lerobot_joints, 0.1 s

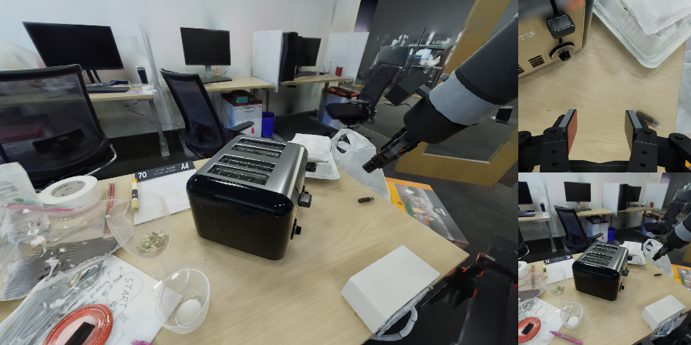R joints -194 -97 142 -164 -91 -18, 447 18 212, 46 -14 -88, 2 -99 17, 43. Camera 324 455 424, 64 -52 -56, -62 -78 2
{"j1.pos": -194.4, "j2.pos": -97.1, "j3.pos": 142.5, "j4.pos": -164.2, "j5.pos": -91.3, "j6.pos": -18.3, "grip.pos": 50}

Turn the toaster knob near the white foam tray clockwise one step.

{"j1.pos": -194.1, "j2.pos": -91.3, "j3.pos": 144.7, "j4.pos": -174.8, "j5.pos": -90.2, "j6.pos": -23.4, "grip.pos": 50}
